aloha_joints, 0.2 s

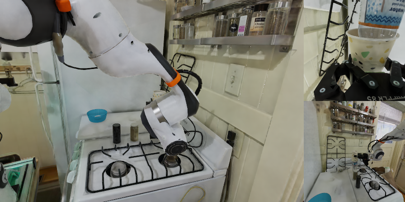R joints -38 34 27 -115 90 100 -150, 642 119 239, 35 93 10, -93 36 -2, 71. Camera 252 -535 496, 45 83 -33, 89 -46 5
[-0.662, 0.601, 0.470, -2.014, 1.563, 1.751, -2.610, 0.82]

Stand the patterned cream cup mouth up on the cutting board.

[-0.703, 0.388, 0.504, -2.102, 1.634, 1.725, -2.478, 0.82]
